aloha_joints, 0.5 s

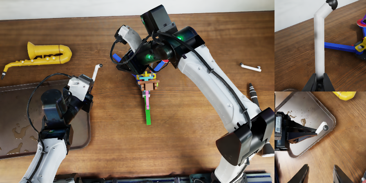R joints 30 109 109 -58 -34 -9, 357 67 271, 10 71 -70, 80 -48 -36, 29. L joints 3 68 23 21 28 19, 344 186 160, 82 -43 -37, -49 -87 -9, 9. Camera 27 35 890, 36 -1 -93, -4 -100 0
[0.044, 1.194, 0.404, 0.365, 0.486, 0.328, 0.10, 0.524, 1.898, 1.898, -1.011, -0.592, -0.161, 0.31]

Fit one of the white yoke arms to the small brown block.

[-0.046, 1.260, 0.358, 0.642, 0.490, 0.256, 0.00, 0.528, 1.917, 1.917, -1.022, -0.574, -0.163, 0.30]
